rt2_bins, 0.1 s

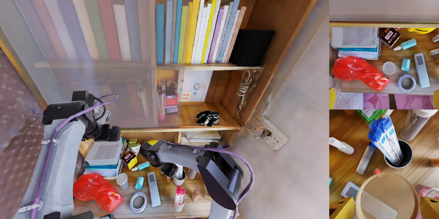R 263 -40 250, 35 -36 -87, -70 -71 1, 61. L 276 257 475, 47 2 -88, 0 -100 -2, 93. Camera -83 21 872, 82 -5 -57, -4 -100 3

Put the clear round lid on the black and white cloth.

0 130 120 143 128 129 138 115 128 128 128 128 128 128 0
